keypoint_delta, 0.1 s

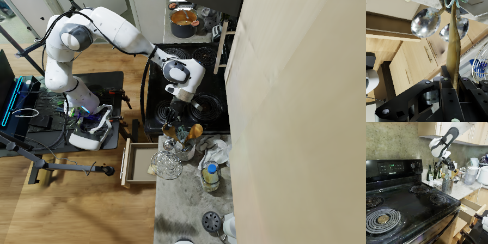R -93 894 414, -45 68 -58, 51 -34 -79, 8. Camera 1117, -1 90 44, 100 1 0

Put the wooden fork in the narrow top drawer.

R464421519504495491496500504
